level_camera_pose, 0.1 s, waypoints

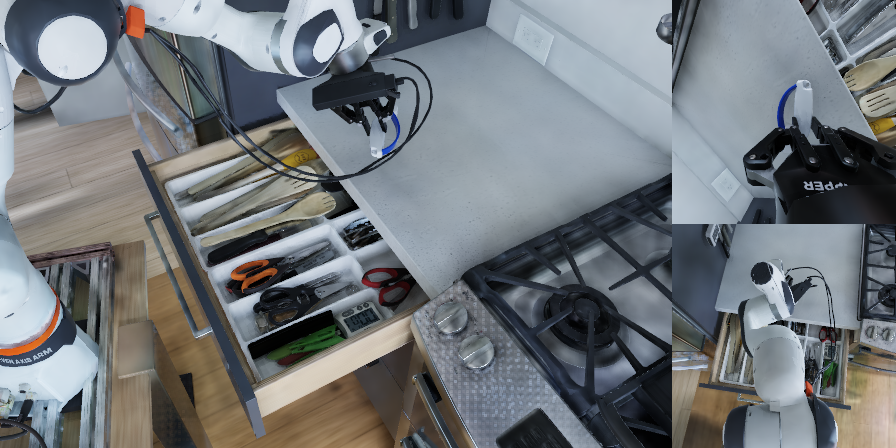R 78 722 888, 35 94 3, -93 34 13, 29. Camera 798, 0 75 66, 100 0 0
R520680472535594503407534513029

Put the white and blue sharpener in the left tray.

R505680469538593500410536525000
